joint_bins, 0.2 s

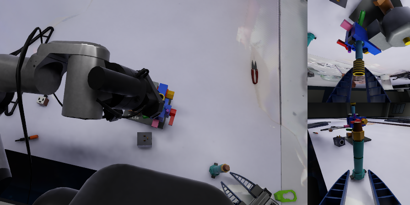R joints -18 -90 96 -100 -44 -70 -98, 196 -250 53, 57 80 -17, 81 -58 0, 39. L joints -83 61 -48 -128 81 77 -127, 359 15 230, 35 -40 -85, 76 65 0, 24. Camera 127 -17 776, 36 8 -93, 22 -98 0

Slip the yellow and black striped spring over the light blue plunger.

128 128 128 128 128 128 128 99 130 128 126 127 125 127 127 0
